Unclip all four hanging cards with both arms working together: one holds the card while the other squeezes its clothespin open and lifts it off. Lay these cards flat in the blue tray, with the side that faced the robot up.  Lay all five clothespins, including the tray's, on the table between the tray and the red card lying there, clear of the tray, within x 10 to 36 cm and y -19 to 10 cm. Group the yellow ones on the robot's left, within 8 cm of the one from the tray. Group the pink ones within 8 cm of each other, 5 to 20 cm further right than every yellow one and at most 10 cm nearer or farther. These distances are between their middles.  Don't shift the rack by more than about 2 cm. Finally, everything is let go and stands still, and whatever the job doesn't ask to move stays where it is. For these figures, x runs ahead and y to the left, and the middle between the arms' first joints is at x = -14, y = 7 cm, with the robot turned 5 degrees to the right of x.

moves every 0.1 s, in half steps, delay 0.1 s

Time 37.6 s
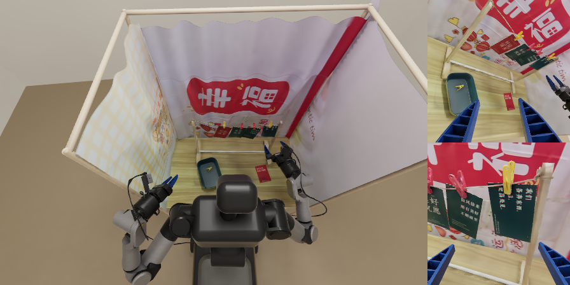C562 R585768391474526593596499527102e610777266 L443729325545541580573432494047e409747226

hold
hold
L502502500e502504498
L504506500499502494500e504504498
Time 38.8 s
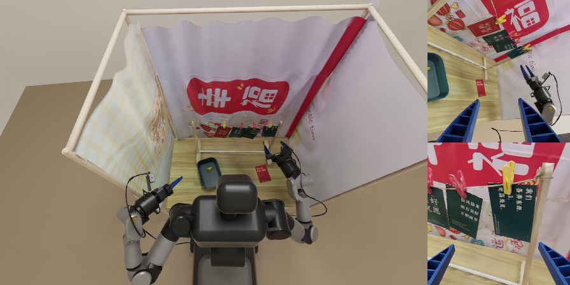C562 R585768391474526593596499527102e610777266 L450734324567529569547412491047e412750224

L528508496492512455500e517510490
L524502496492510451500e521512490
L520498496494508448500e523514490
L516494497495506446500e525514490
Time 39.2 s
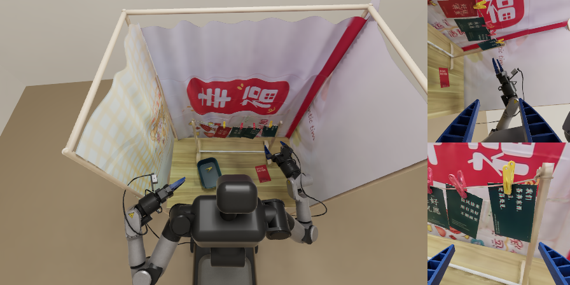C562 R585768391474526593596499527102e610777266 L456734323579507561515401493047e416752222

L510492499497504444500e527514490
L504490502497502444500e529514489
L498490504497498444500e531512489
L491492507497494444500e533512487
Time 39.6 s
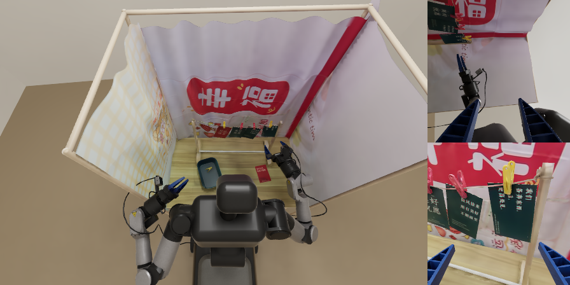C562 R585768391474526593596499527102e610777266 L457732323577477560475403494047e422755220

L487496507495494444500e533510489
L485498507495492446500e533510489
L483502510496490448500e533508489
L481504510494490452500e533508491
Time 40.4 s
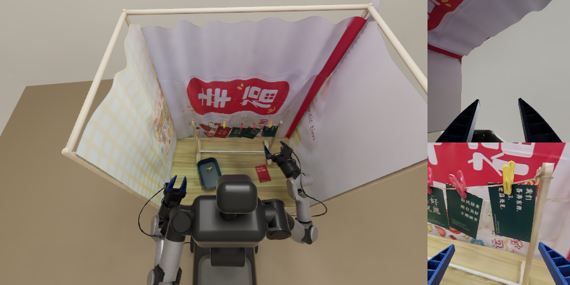C562 R585768391474526593596499527102e610777266 L450733327536439571419442491047e435758216

L490512505496494472500e520502496
L492510503496494478500e518500496
L494508503497496484500e514500497
L496504502497498492500e508500499
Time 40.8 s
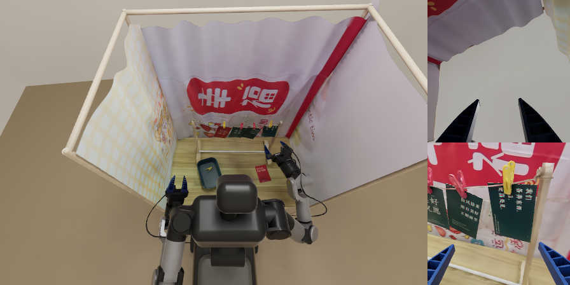C562 R585768391474526593596499527102e610777266 L448735328521436574410457489047e439759215

Le504500500
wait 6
L500502502e500502502
L497508508498500498500e500506504
L494518519494498497500e499512506
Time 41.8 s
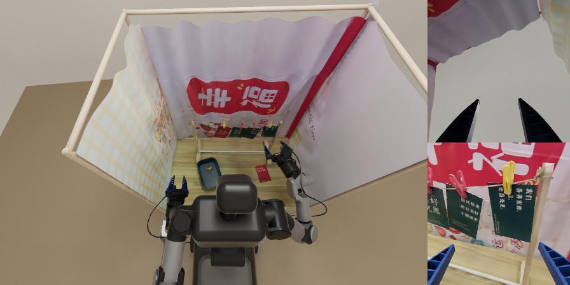C562 R585768391474526593596499527102e610777266 L447735329519436575409459489047e440759215

L492526527492496497500e495518508
L491534535490496497500e493524513
L490542543486498495500e491530517
L488548551483498493500e490534521
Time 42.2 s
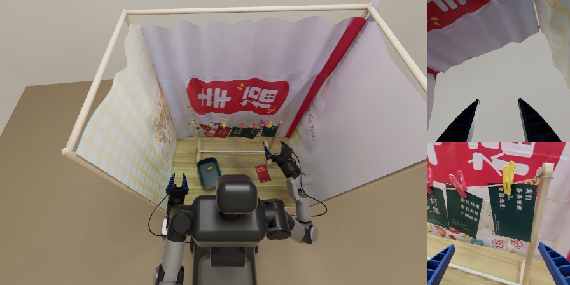C562 R585768391474526593596499527102e610777266 L445742335516442580409461490047e439763217

L489556557481496494500e490540525
L491564563479498494500e488542529
L494572569477498492500e489546535
L500576572475500492500e487546539
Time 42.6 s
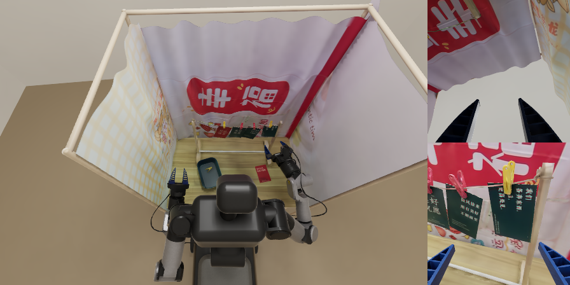C562 R585768391474526593596499527102e610777266 L443755348511455589407464493047e437770222

L507582576473500492500e488546543
L513588577471502492500e488548547
L521592577469504495500e488546551
L527594576468506497500e489546555
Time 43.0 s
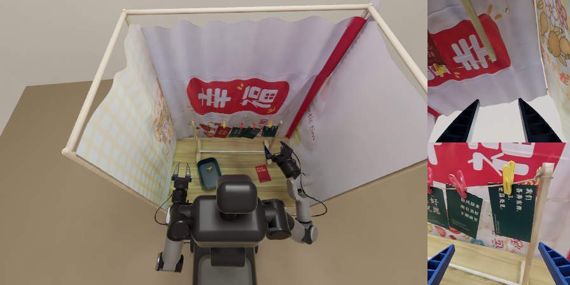C562 R585768391474526593596499527102e610777266 L444774363509475596405469501047e435780231

L537598575466508497500e491544561
L544598570466508497500e492542565
L550596566464510499500e494540569
L557594561464512501500e492536573
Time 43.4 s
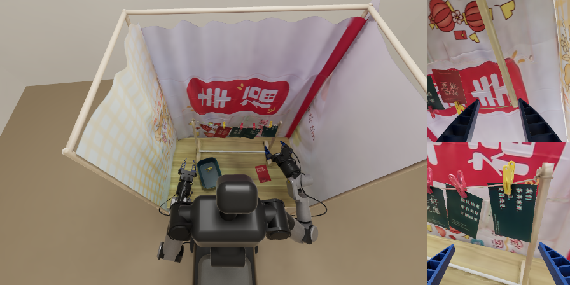C562 R585768391474526593596499527102e610777266 L452796378514502599405473514047e433788244

L561590555464514503500e495532577
L564588545462516507500e497528579
L563582537463516509500e499524578
L563576531465516511500e501520580
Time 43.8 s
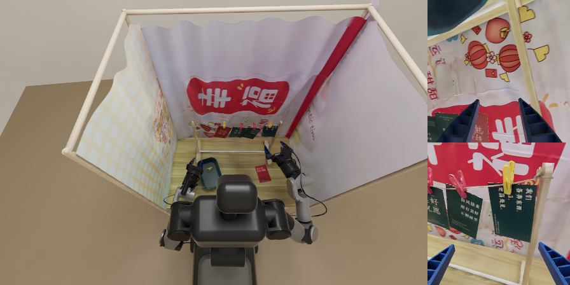C562 R585768391474526593596499527102e610777266 L464817388523531592408477531047e432795259

L560570523465516513500e501514582
L557564513465518513500e503510582
L549554508467518515500e505506580
L540548503467516519500e507502580
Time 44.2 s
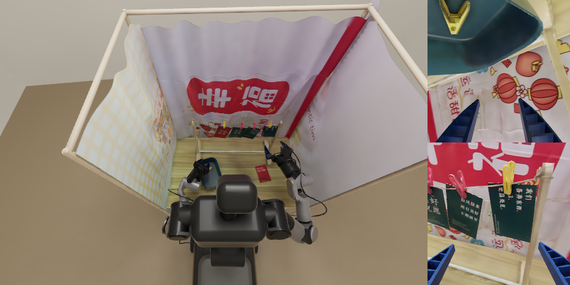C562 R585768391474526593596499527102e610777266 L476833391529557577415479548047e432798275

L534540497470516521500e509496578
L528530494470516521500e509494576
L517524490472516523500e510490571
L511514489476514522500e510488567
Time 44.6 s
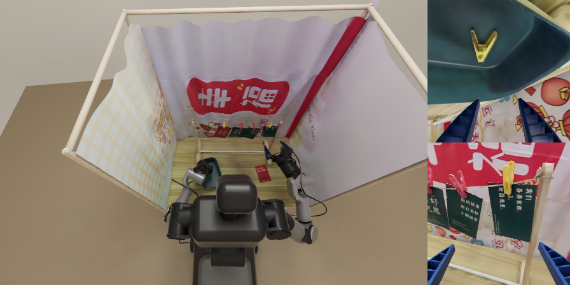C562 R585768391474526593596499527102e610777266 L482842388526578557424480562047e434797290

L503510486476512522500e509484561
L497504486478512522500e511482559
L491496489480510522500e511482555
L489492489482508522500e510482549
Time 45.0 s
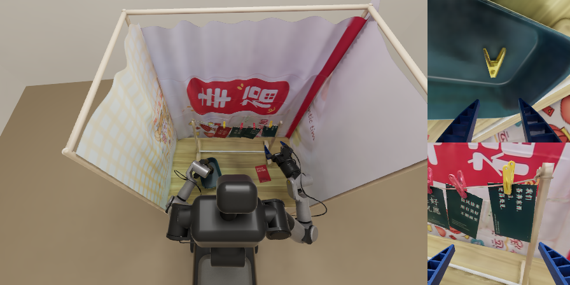C562 R585768391474526593596499527102e610777266 L481845384516591539433481572047e436794302

L487488491484508519500e510482545
L487488491485508517500e509482537
L487486493489506515500e509484531
L489488493491504513500e508486525
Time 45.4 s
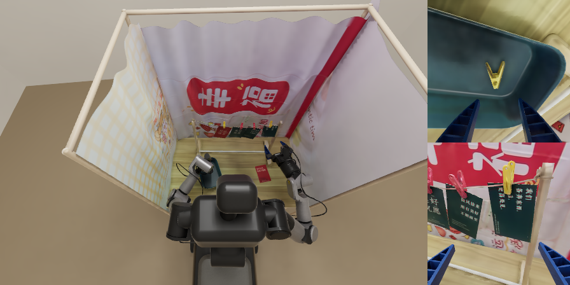C562 R585768391474526593596499527102e610777266 L478843381505596527439481577047e438791311

L490488495493504511500e506488522
L492490499495502508500e505490516
L496494500e503494512
Le500498504
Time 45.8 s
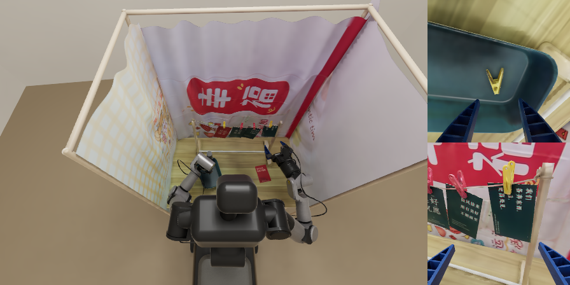C562 R585768391474526593596499527102e610777266 L476841380498598522442481579047e439789315

hold
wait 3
L502508504498502500500e503496506
L508534505492504501500e505492514
L511562509486506499500e508486523
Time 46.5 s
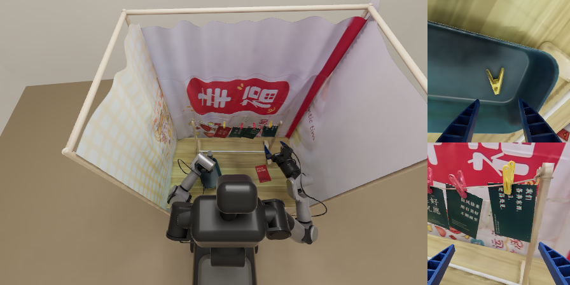C562 R585768391474526593596499527102e610777266 L477843380498598520442482580047e440788316

L507576509484506499500e510482527
L497576508486504501500e512482527
L489564507488502501500e510484523
L488540505492500501500e507488515
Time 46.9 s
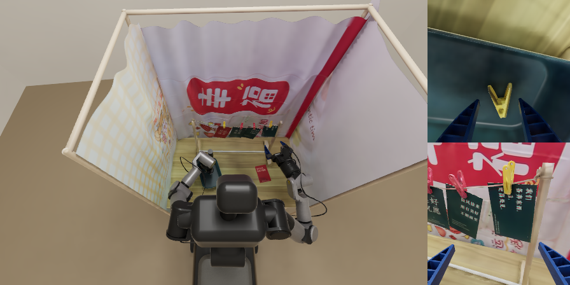C562 R585768391474526593596499527102e610777266 L478858382499599510445491583047e442785321

L496516502e503496506
hold
hold
hold
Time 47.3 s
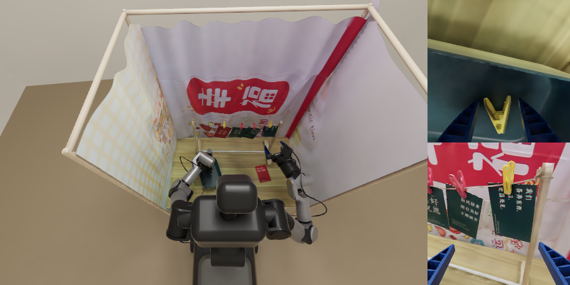C562 R585768391474526593596499527102e610777266 L476862382499600508445493583047e442783322

hold
L500500500500500500460
L500500500500500500460
L500500500500500500469
L500500500500500500486
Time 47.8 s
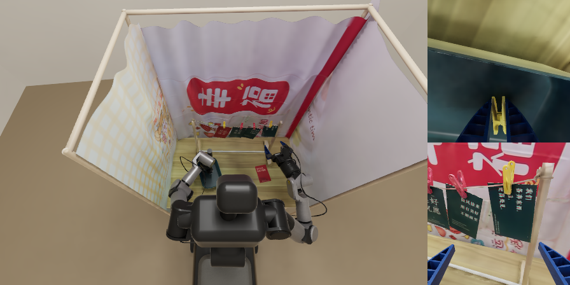C562 R585768391474526593596499527102e610777266 L477862382499600508445493583015e442783322

L500500500500500500486
L500500500500500500486
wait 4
L504492502e498502498
L518472500504504498490e498502496
L532444501508510497490e495504494
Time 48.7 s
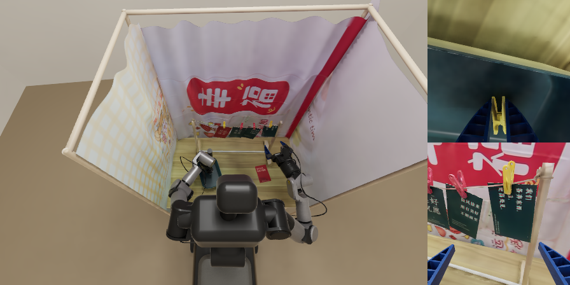C562 R585768391474526593596499527102e610777266 L478860382499600508446493584015e443783322

L538424497512512497490e495506492
L538408495514512495490e495508490
L531402489516512495490e495508490
L523404486516510497490e495506490
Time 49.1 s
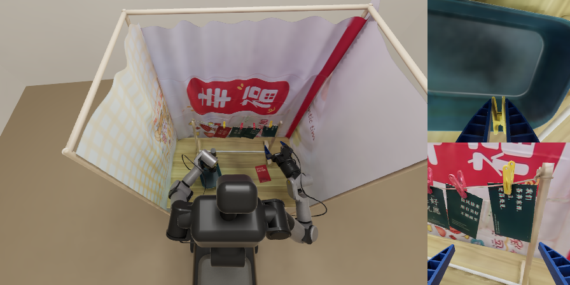C562 R585768391474526593596499527102e610777266 L485843381503599516453487587015e442784321

L515416485516508499490e497506492
L507434487514506499490e497504494
L503460490508502499490e498504496
L498486496e500502498
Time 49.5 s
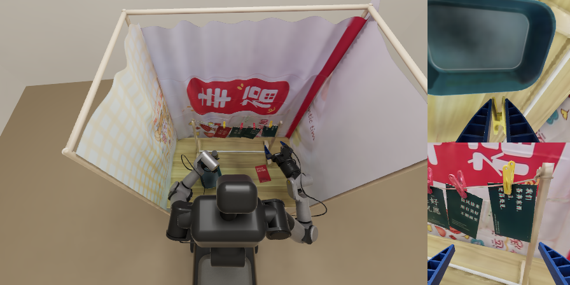C562 R585768391474526593596499527102e610777266 L488828378505596526458478588015e441785320

hold
hold
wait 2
L514506497498504498490e502498504
L549526492494512495490e507492511
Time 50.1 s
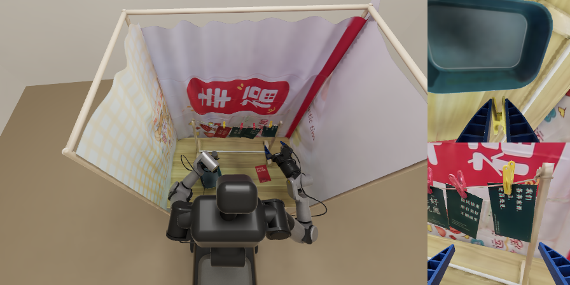C562 R585768391474526593596499527102e610777266 L488827378505596526458478588015e442785320

L589552480489522493490e514484523
L605576465485526493490e521476532
L599592455482522496490e523470536
L572600456482514498490e523468536
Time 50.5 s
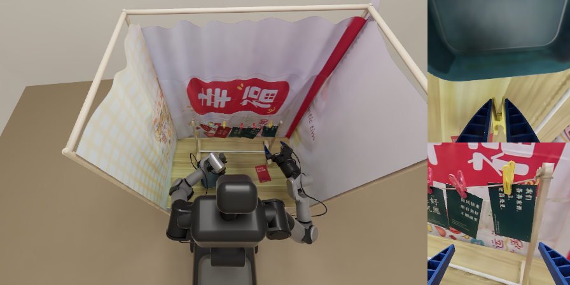C562 R585768391474526593596499527102e610777266 L507839372515598516471489595015e444782324

L541598466484506501490e521468532
L510588481488500503490e519470529
L494566499494496505490e514476521
L486540505498494504490e509484513
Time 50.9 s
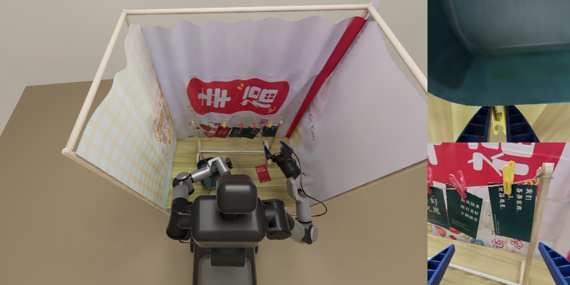C562 R585768391474526593596499527102e610777266 L516858366517599505474500596015e448776330

L492514505e503492506
L496502504
L498500504
hold
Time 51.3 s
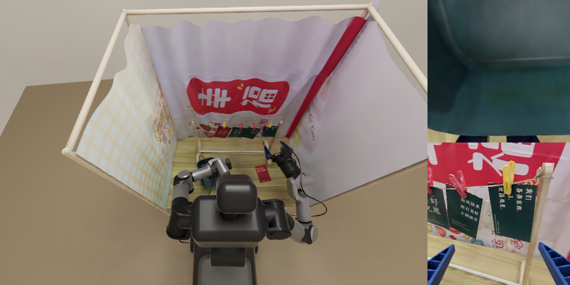C562 R585768391474526593596499527102e610777266 L515862366515599505472500596015e449775332

hold
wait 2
L500500500500500500532
L500500500500500500532
L500500500500500500524
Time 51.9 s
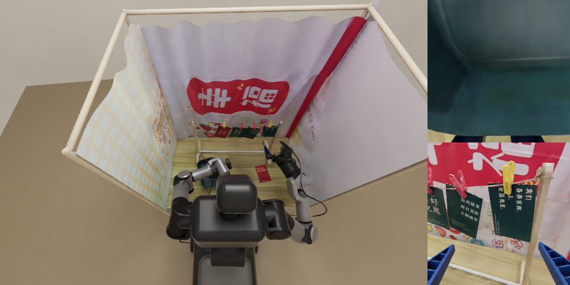C562 R585768391474526593596499527102e610777266 L515862367515599505472500596031e449774332

L500500500500500500506
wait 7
L502496500e500500500
L514488501497502492500e498502498
L529474506497502484500e494504497
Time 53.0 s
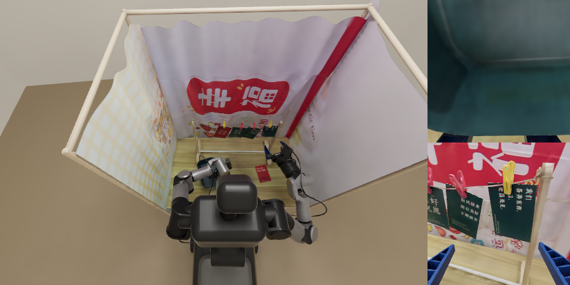C562 R585768391474526593596499527102e610777266 L515861367516599504472500596046e449775332

L537460509496500476500e489508493
L543446514497502470500e483510489
L544430524499502464500e481512488
L541416537503500460500e479514486
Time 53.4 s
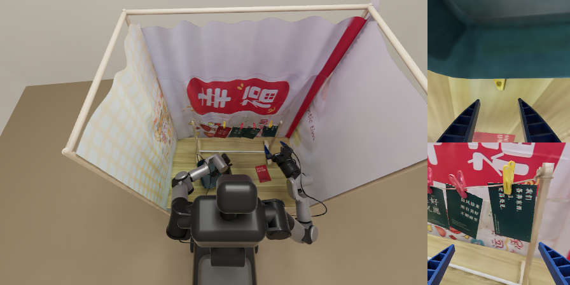C562 R585768391474526593596499527102e610777266 L523851369534594502476507597046e447776330

L531404552506498457500e476516482
L515394561512496457500e474516480
L496386573516494456500e470516478
L475382580520492458500e470516476
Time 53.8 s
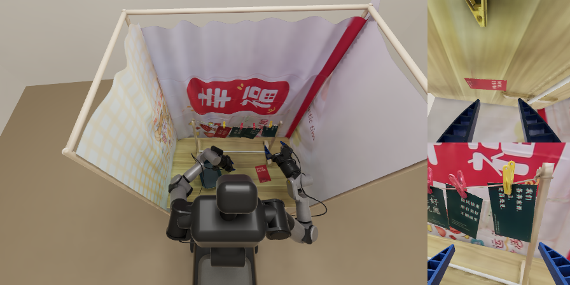C562 R585768391474526593596499527102e610777266 L529830380561579508478507597046e442779327

L451380585525488462500e470516475
L431382584529486463500e468516473
L415388580531484469500e469516471
L402398571532482475500e472514472
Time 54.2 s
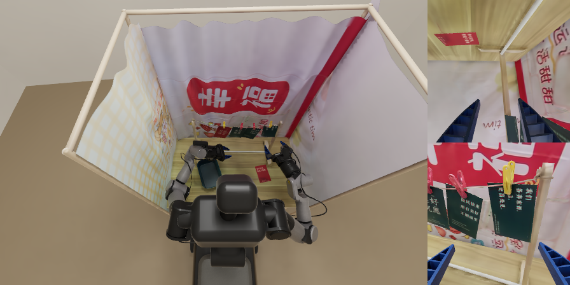C562 R585768391474526593596499527102e610777266 L519805397579556526472494596046e436782322

L397406559532484479500e472512472
L396418549531484483500e476510474
L403430538527484488500e480510476
L416446527521484492500e482508479
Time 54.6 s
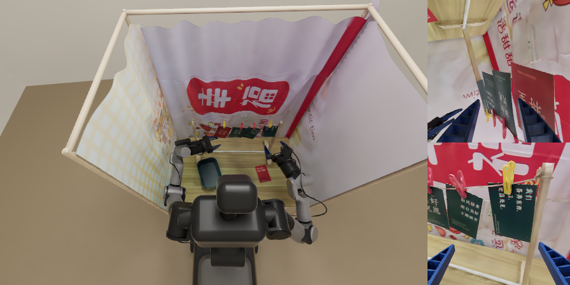C562 R585768391474526593596499527102e610777266 L499786409581536546460477589046e431784317

L435462520516488495500e487506485
L463480509510494497500e493504491
L484494503e498502496
L494500501
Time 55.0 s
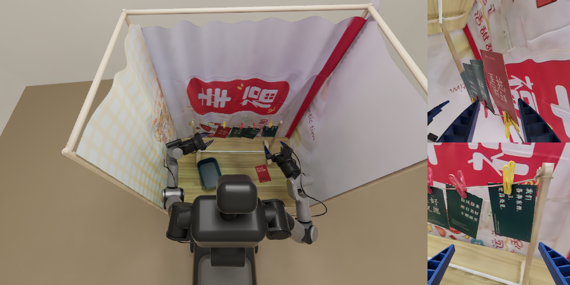C562 R585768391474526593596499527102e610777267 L488779412579528554453470583046e429785315

hold
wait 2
R476498502499488488500
R452496506500476478500
R442496507500472474492
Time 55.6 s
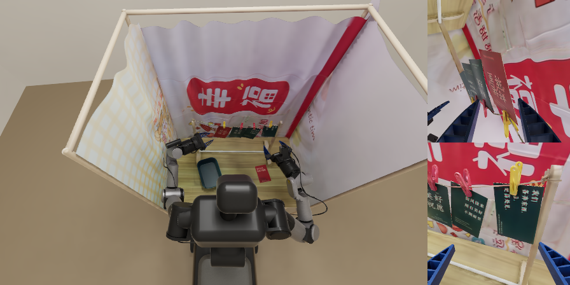C562 R582767391470528591594493533102e612775268 L488779413579528555453470583046e428785315

R442498507500472474492
R442496507500472474491
R442496507500472474495
R442496507502472472493
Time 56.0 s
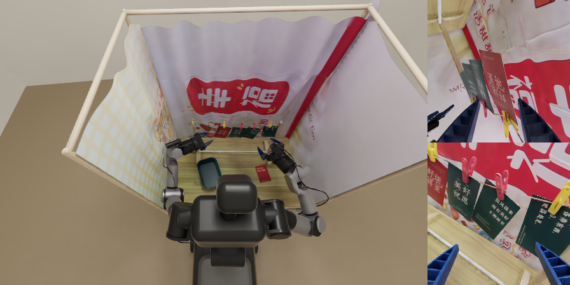C562 R570767393458535584582476551092e619768277 L487779413579528555453470583046e428785315

R443496509502472472495
R442496507500472474493
R442494507500472474495
R442494507500472472493
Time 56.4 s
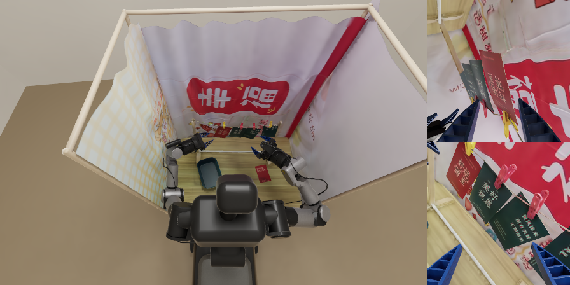C562 R558766394449544574564461566084e623760289 L487779413579528555453470583046e428785315

R443494509500472472495
R443492509502470474493
R445492509502470474495
R445492509500472474493
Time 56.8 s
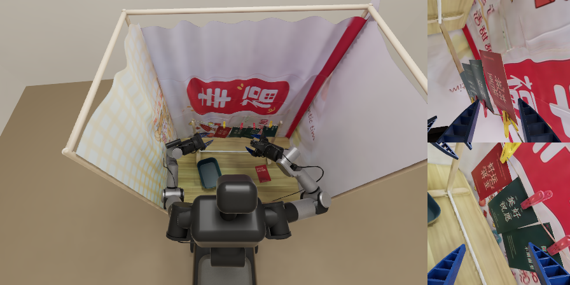C562 R546766395445555563539451578075e623751303 L487779413579528555453470583046e428785315

R443492509502472474495
R441490509502472474493
R438492505500472474495
R438490507502472474494
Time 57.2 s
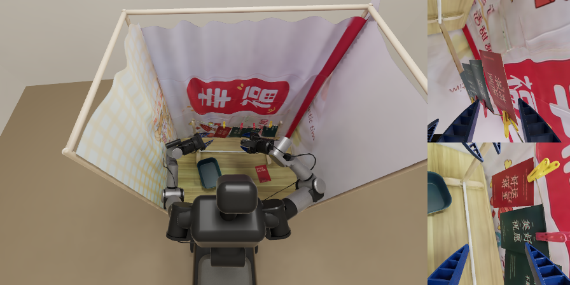C562 R535765396445566551512446583067e616744319 L487779413579528555453470583046e428785315

R440490507502472474495e453446564
R443486513500474476493e451438560
R452482520500476476495
R454472528500480482494
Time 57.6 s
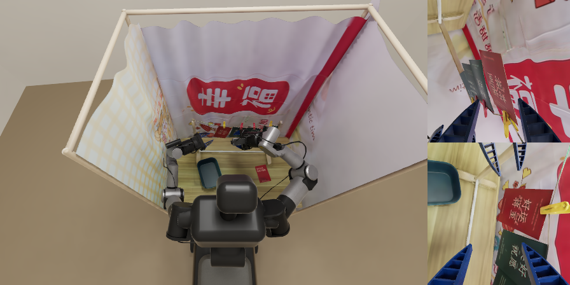C562 R524764398449576541485446583059e606735332 L487779413579528555453470583046e428785315

R457464536501482486500
R466454547501486488500e439430535
R471446555499490490500e436422528
R484432572501498494500
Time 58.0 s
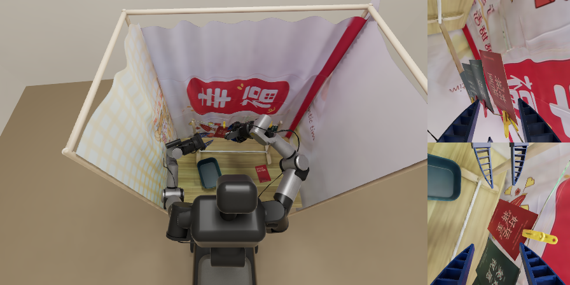C562 R516757406453581534469448580055e592725341 L487779413579528555453470583046e428785315

R484426574500500498500
R492454543
R493484511
hold
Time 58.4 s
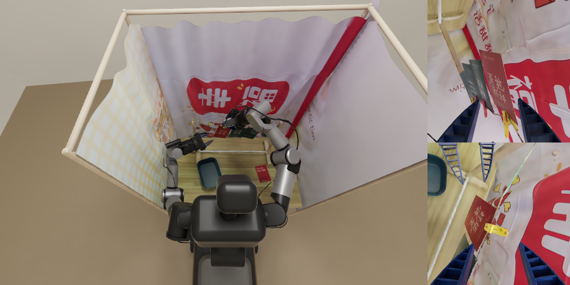C562 R514746417454582534468449579055e580715345 L487779413579528555453470583046e428785315

Re504492498
Re504492498
R504498504
hold
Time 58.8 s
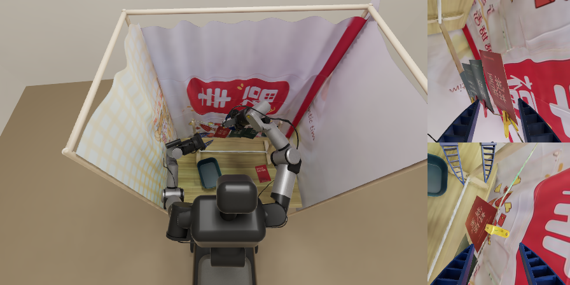C562 R514746417454582534467449580055e580714344 L487779413579528555453470583046e428785315

hold
hold
hold
hold
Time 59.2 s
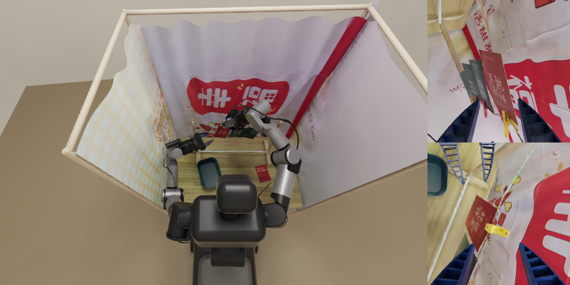C562 R514746417454582534467449580055e579714344 L487779413579528555453470583046e428785315

hold
hold
L514504517e511498511
L544514550e537488537
L576518570e557478555
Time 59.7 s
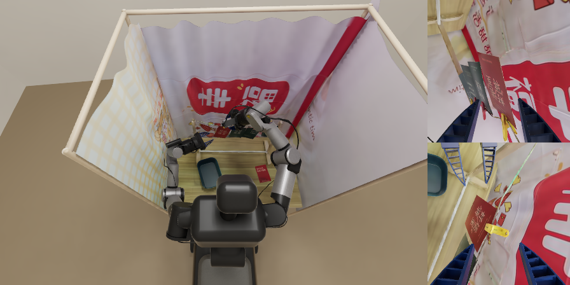C562 R514746417454582534467449580055e579714344 L489780416579528555453470583046e430784316

L571514554e550480546
L536504523e524490520
L510500505
hold
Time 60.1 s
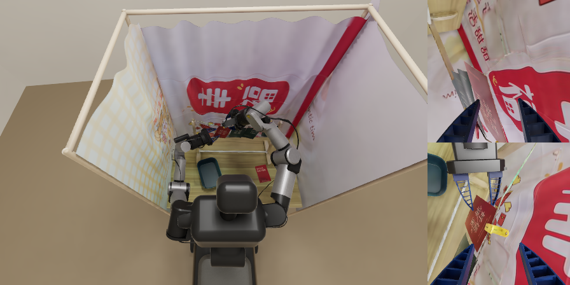C562 R514746417454582534467449580055e580714344 L499783424579528555453470583046e438781323

hold
hold
L502498502500500500460
L502498500500500500460
L502498500500500500469
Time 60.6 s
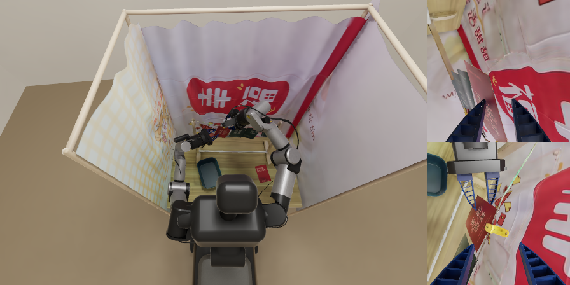C562 R514746417454582534467449580055e580714344 L499783424579528555453470583021e438781324

L500500500500500500489
hold
hold
hold
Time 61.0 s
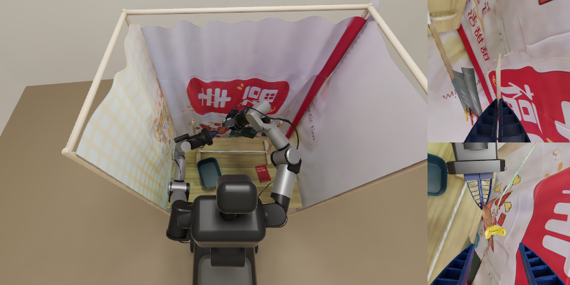C562 R514746417454582534467449580055e579714344 L499783424579528555453470583001e438781324

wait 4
R493522507496496498500
R485538513494492497500
R483542514492494497500
R489524509494496499500
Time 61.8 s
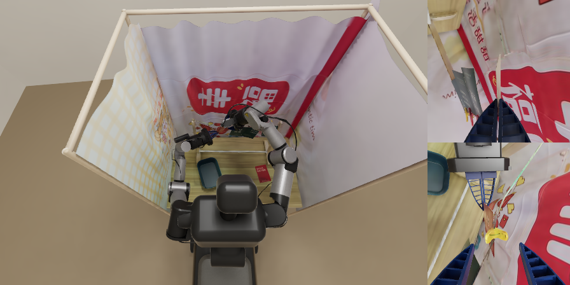C562 R512751419454584530464451580055e576714345 L499783424579528555453470583001e438781324

R488520505e484486499
R488520505e492486499
R501520508
R496516504
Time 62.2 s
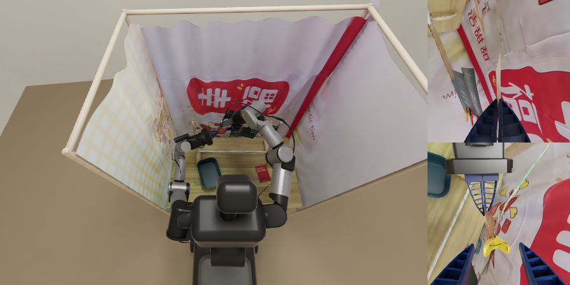C562 R510755420454584528463453580055e572713346 L499783424579528555453470583001e438781324

R492514503
R494516503
R494516505e488494501
R494516505498498498500e486492499
